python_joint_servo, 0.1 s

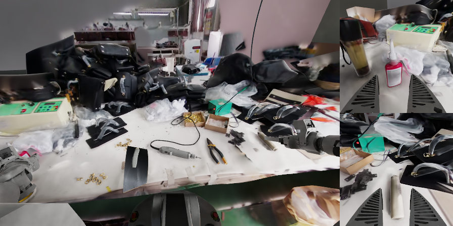R joints -94 -45 25 -94 31 -44 23, 341 -553 66, 81 2 -59, 4 -100 1, 73. L joints 104 11 -35 -120 -35 41 32, 182 689 80, 58 69 -43, 76 -65 -1, 84. Base. Camera -238 23 581, 86 0 -51, -1 -100 -1
right.servo_j([-1.641, -0.780, 0.428, -1.640, 0.550, -0.776, 0.404])
right.gripper.move(0.073)
left.servo_j([1.823, 0.197, -0.616, -2.097, -0.611, 0.708, 0.562])
left.gripper.move(0.084)
base.move(0.000, 0.000, 0.000)

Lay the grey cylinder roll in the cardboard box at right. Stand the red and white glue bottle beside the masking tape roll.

right.servo_j([-1.641, -0.780, 0.429, -1.640, 0.548, -0.775, 0.405])
right.gripper.move(0.075)
left.servo_j([1.811, 0.191, -0.606, -2.093, -0.603, 0.707, 0.585])
left.gripper.move(0.085)
